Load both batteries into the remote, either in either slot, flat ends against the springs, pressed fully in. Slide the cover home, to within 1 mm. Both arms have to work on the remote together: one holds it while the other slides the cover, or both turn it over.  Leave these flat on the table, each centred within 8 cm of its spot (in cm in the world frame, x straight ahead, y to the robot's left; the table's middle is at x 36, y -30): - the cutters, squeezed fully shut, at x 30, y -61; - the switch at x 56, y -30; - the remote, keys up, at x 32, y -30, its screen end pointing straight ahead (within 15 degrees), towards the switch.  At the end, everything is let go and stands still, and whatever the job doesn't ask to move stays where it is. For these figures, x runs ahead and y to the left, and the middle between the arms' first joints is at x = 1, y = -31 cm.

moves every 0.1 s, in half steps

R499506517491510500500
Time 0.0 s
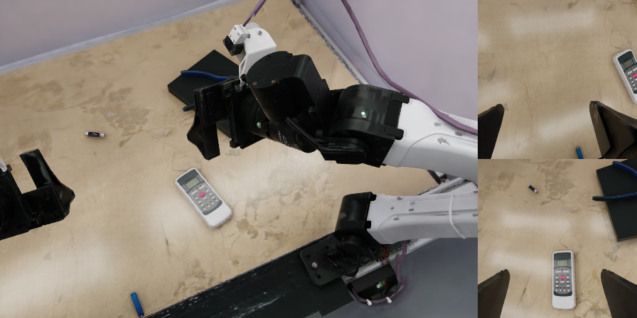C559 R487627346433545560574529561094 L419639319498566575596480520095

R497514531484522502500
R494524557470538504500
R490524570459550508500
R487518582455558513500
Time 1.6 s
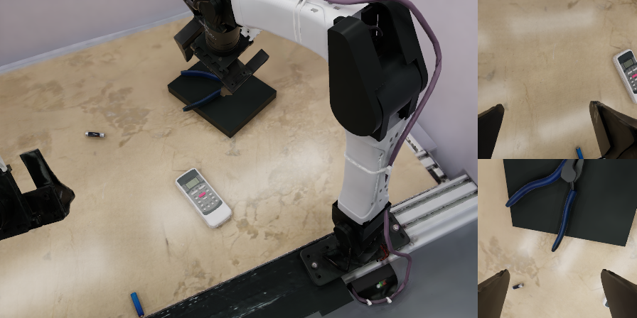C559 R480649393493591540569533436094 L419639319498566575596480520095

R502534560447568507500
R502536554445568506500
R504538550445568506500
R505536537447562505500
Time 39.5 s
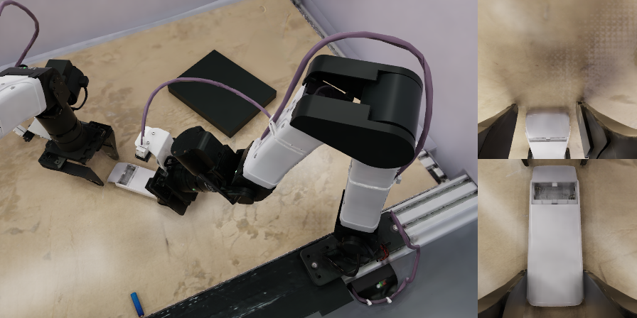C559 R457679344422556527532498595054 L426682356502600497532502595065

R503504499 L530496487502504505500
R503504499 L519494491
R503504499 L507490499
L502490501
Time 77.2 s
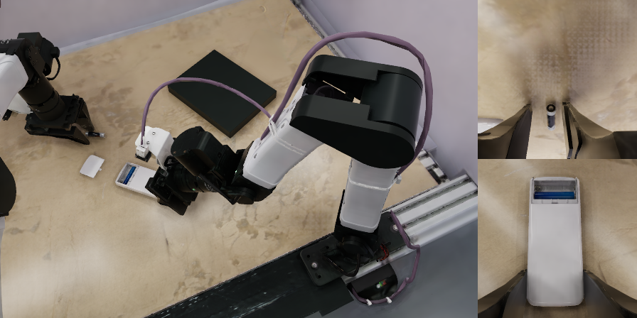C559 R457679345422556528533498595054 L410683379502600503510496599035

L500502504506504501500
L500502504506504501500
L500502504504504500500
L500502504504504500500
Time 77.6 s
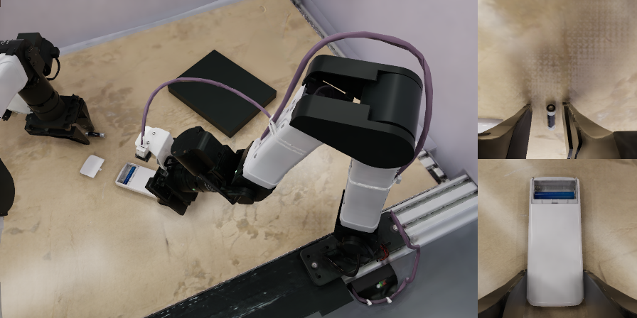C559 R457679345422556528533498595054 L410683379502600504510496599035

L500502504504504500500
L500502504504504500500
L500502504
L500502504
L500502504
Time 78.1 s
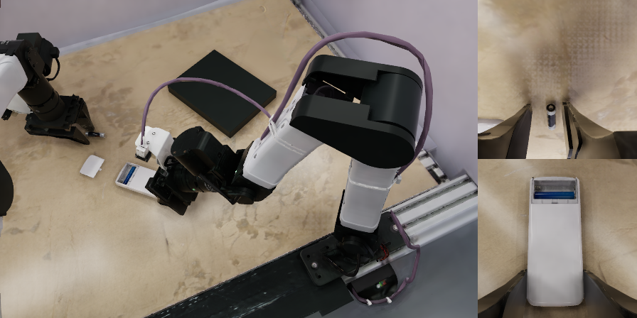C559 R457679345422556528533498595054 L410683379502600505511495599035

L500502504
L498498504
L501494503
L500494504502500501465
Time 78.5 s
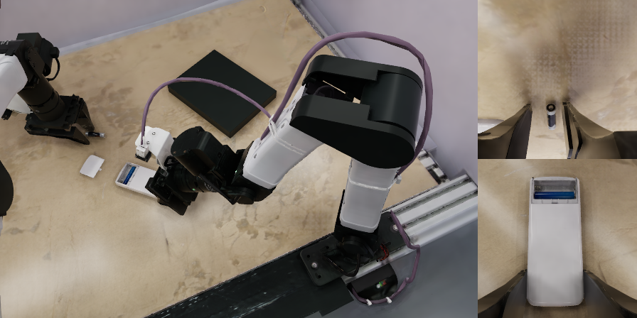C559 R457679345422556528533498595054 L410683379502600505511495599030

L499496502502500501465
L499496502502500501476
L500496496498500499492
L501496494498500499492
L501496494498500499492
L501496494
L501496494
L500496496
L500496496
L500496496
L500496496
L500496496
L501496498
L501496498
L501496498
L501496498
L501496498
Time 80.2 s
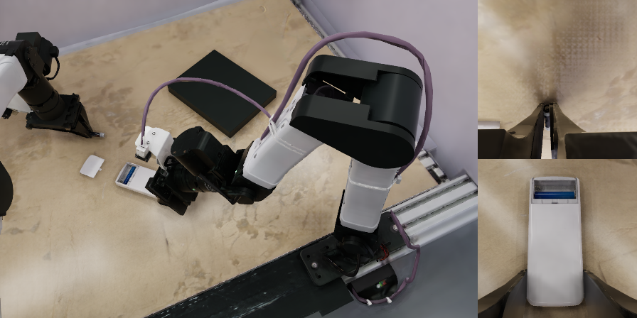C559 R458679345422556528533498595054 L410683380502600507511493599009

L501496498
L500496500
L498496504
L500496504
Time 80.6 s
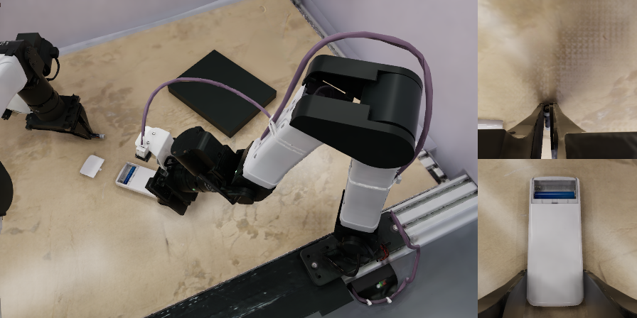C559 R458679345422556528533498595054 L410683379502600505511494599009

L500496504
L500496504
L500496504
L500496504
L498496504
L499496502
L499496502
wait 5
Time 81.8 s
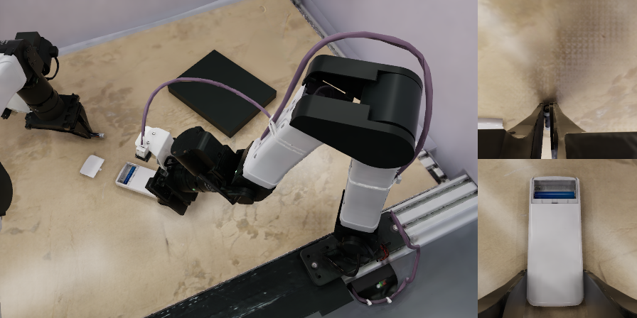C559 R458679345422556528533498595054 L410682379502600506511494599009

hold
L500466500
L500432500
L502422501503514503492
L504434495504528506492
L516474470498550510492
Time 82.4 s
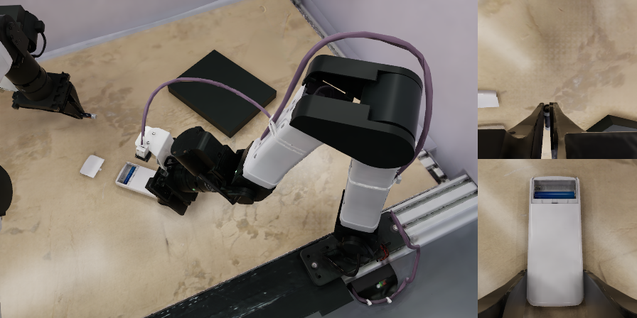C559 R458679345422556528533498595054 L409668382501599513518487598009

L528492453496566514492
L541486453502578516492
L549470465512586516492
L558470478521588516492
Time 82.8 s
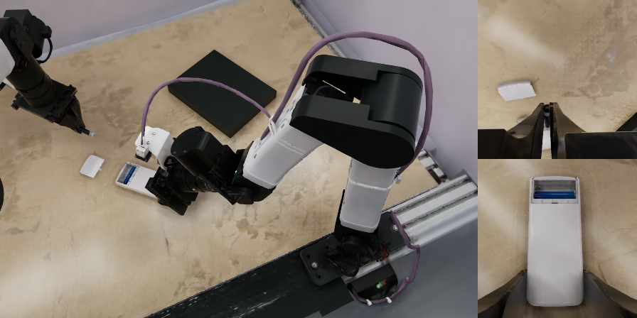C559 R458679345422556528533498595054 L414666372499599510549491587009

L557482480522590514492
L553498480519588515492
L550508485519588515492
L551514488521588516492
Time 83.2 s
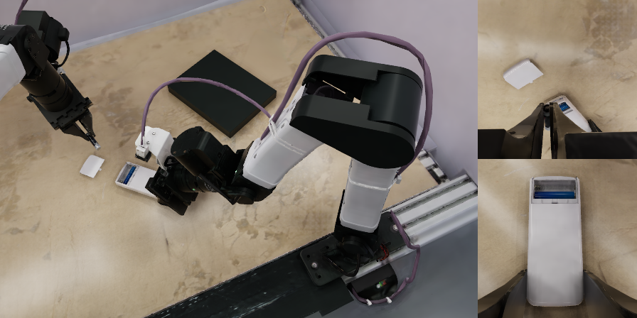C559 R458679345422556528533498595054 L421664366500599517580490559009

L556516488521588516492
L560516489522588514492
L559516496524588515492
L560522498523588512492
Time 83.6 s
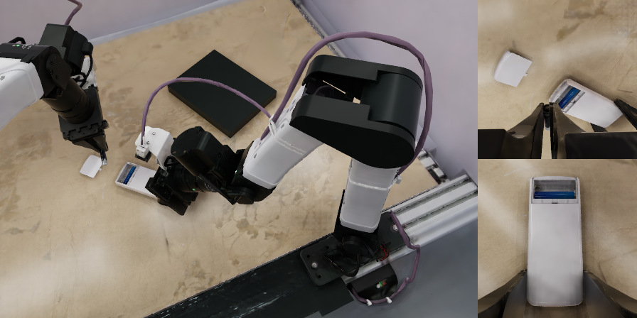C559 R458679345422556528533498595054 L429665360502597523598493521009

L560528498523588512492
L556530503521580512492
L550530505519572511492
L543522513517556506492
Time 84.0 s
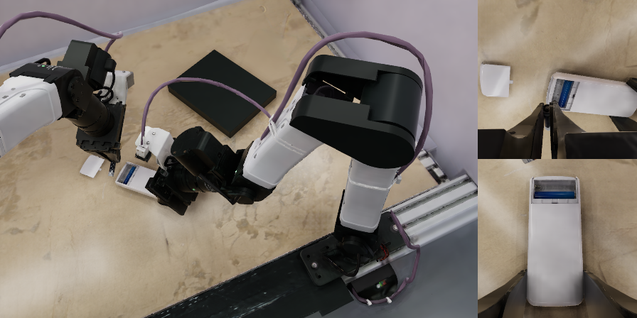C559 R458679345422556528533498595054 L435669357505596528599500484009

L536518516514544502492
L528510517511530500492
L524506515508520497492
L521506512506512496492
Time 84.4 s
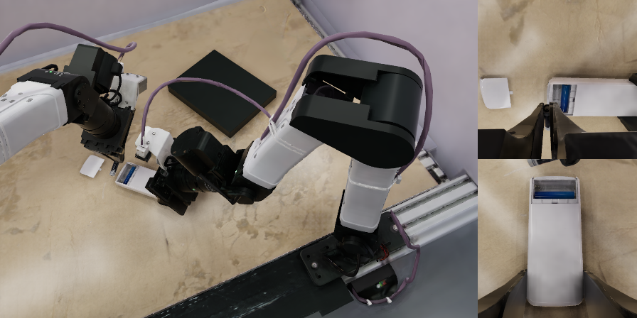C559 R458679345422556528533498595054 L436670357506595530596503471009

L522506510504508495492
L523506508504506495492
L524508506502506495492
L522508505502504495492
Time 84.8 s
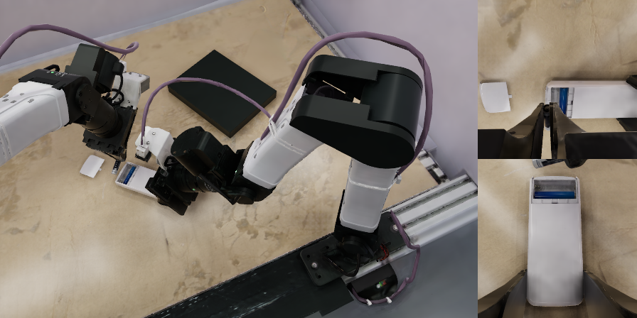C559 R458679345422556528533498595054 L438670358508595532595502469009

L514508502
L506508501
L500506500
L498506499
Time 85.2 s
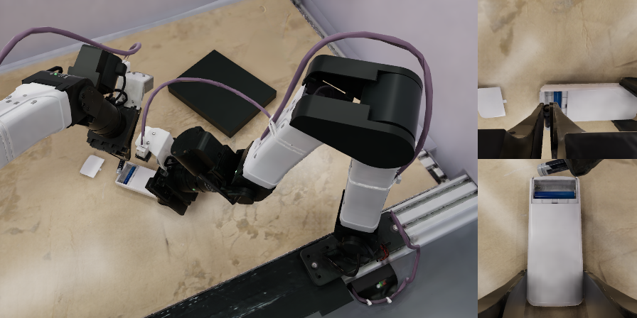C559 R458679345422556528533498595054 L439670359510594532595501468009

L498504499
L498504499
L498504499
L498504499
L498504499
L498504499
L498504499
L498504499
L498504499
L500504500
L501504498
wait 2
L498504499
L500516500
L500526500500502500492
L502530501
L502530501
L503526503
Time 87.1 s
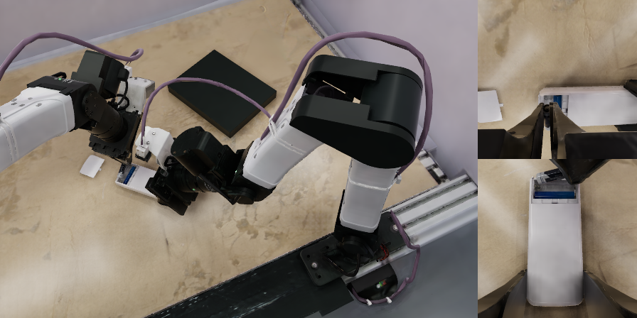C559 R458679345422556528533498595054 L439674358510595531595501468009

L503524503
L503520503
L501520498497502501492
L498518495494502504492
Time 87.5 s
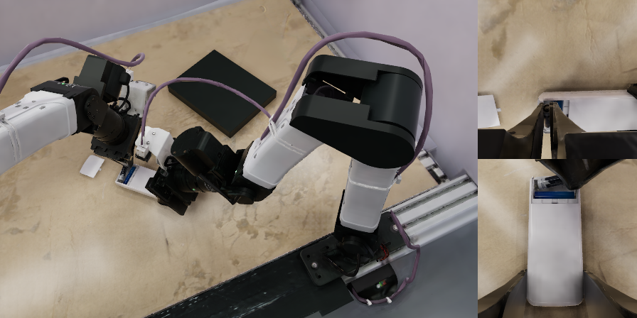C559 R458679345422556528533498595054 L439676358510595531595501468009

L498516495494502504492
L497508497
L499502497
L499502497
L499502497
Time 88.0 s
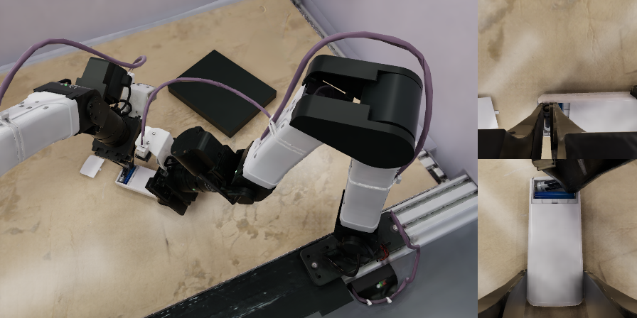C559 R458679345422556528533498594054 L439678358509595530595501468009

L499502497
L499502497
hold
hold
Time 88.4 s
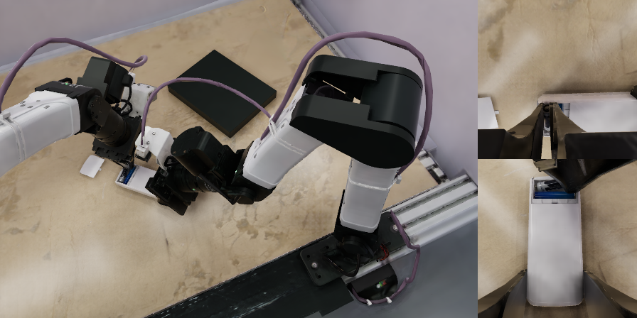C559 R458679345422556528533498595054 L439678358509595529595501468009

L499502497
hold
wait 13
L499502497498498499514
L499502497498498499509
